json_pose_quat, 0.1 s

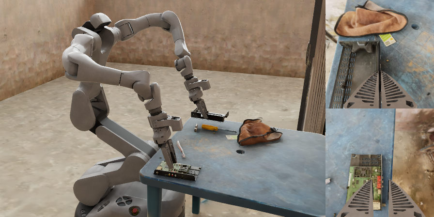R 538 -374 72, 30 1 -95, 4 -100 0, 41. L 557 195 86, 44 -4 -90, -9 -100 0, 2. Camera 956 -1671 824, -32 88 -34, 94 34 0
{"right": {"position": [0.538, -0.374, 0.072], "rotation": [0.005, -0.988, -0.018, -0.153], "gripper": 0.041}, "left": {"position": [0.557, 0.195, 0.086], "rotation": [0.010, 0.973, -0.042, 0.225], "gripper": 0.002}}

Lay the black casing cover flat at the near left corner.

{"right": {"gripper": 0.042}, "left": {"position": [0.553, 0.233, 0.086], "rotation": [0.008, 0.974, -0.036, 0.224], "gripper": 0.000}}
